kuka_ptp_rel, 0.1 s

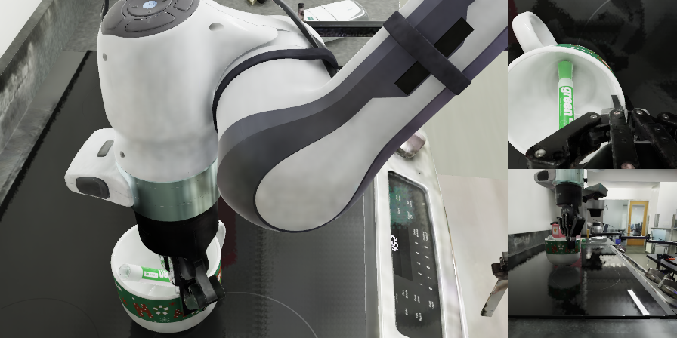R joints 11 30 1 -105 -1 135 -25, 630 139 87, -1 0 -100, -61 80 0, 6. Camera 512 521 649, 9 -72 -69, -99 -12 0

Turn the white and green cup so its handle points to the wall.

PTP_REL {A1 -0.96, A2 -0.62, A3 0.73, A4 -1.01, A5 -0.40, A6 0.28, A7 -5.52}
GRIP(0.0)
